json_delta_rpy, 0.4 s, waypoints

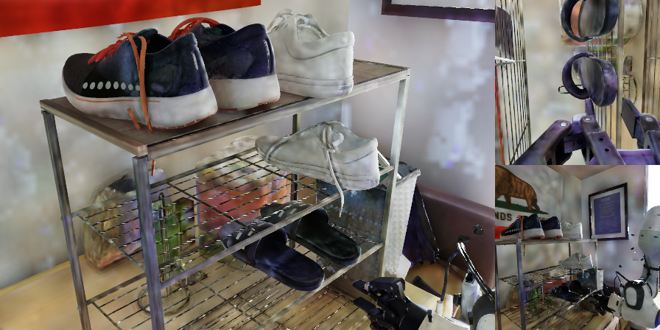R 482 81 271, 98 -19 -12, -12 0 -99, 33. Camera 109 722 837, 66 -63 -40, -69 -72 0

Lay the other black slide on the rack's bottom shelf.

{"done": true}
